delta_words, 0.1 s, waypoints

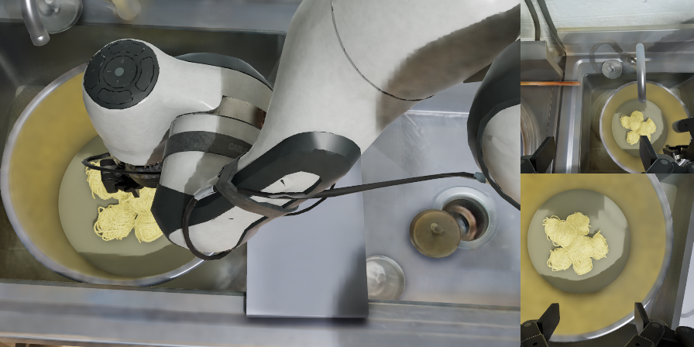R -122 911 360, 0 100 9, 99 -2 14, 82. L -359 565 399, 1 89 46, 100 2 -6, 90. Camera 950, 0 92 38, 100 0 0

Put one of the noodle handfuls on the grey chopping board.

R left 17 down 14 away 8 tipaway 1 cw 1 open 1
